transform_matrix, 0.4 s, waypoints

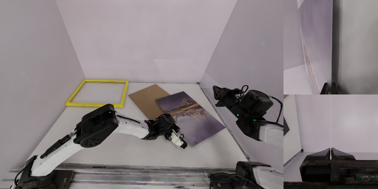R 359 -383 260, 99 12 -3, 3 -1 100, 1. L 260 -218 15, 36 -79 -50, -20 45 -87, 5. Camera -89 6 590, 76 0 -66, 2 -100 1
right matrix: -0.116 0.026 0.993 0.359 0.993 -0.005 0.117 -0.383 0.008 1.000 -0.025 0.260; gripper: 0.001
left matrix: -0.911 -0.202 0.360 0.260 -0.413 0.455 -0.789 -0.218 -0.004 -0.867 -0.498 0.015; gripper: 0.005

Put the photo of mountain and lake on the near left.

right matrix: -0.117 0.026 0.993 0.360 0.993 -0.007 0.117 -0.383 0.010 1.000 -0.025 0.260; gripper: 0.000
left matrix: -0.911 -0.196 0.363 0.260 -0.413 0.436 -0.800 -0.220 -0.002 -0.879 -0.477 0.021; gripper: 0.000
